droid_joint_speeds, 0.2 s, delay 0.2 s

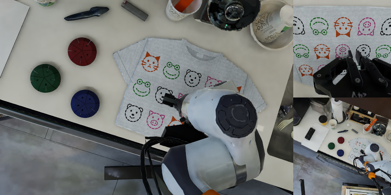R joints 3 8 8 -151 -6 162 35, 426 91 232, 3 0 -100, 33 94 1, 17. Camera 439 300 1010, 1 -15 -99, 1 -99 15

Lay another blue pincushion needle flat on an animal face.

[0.09, 0.21, 0.12, 0.40, 0.23, -0.41, 0.03, 0.81]
